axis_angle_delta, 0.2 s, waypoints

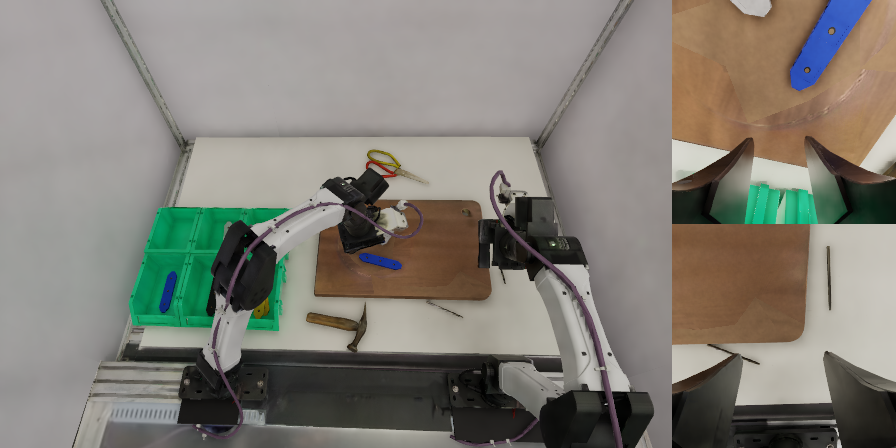R 250 -306 176, 55 -1 -83, -1 -100 0, 70. L 332 12 88, 15 -23 -96, -97 -22 -9, 43. Camera -153 13 975, 52 4 -85, 3 -100 -3

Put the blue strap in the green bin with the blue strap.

right position: 0.0 0.0 0.0; rotation: -0.30 0.30 0.91 0.6; gripper: 7.0
left position: -1.4 -4.5 -0.5; rotation: 0.09 0.08 -0.99 17.5; gripper: 4.3
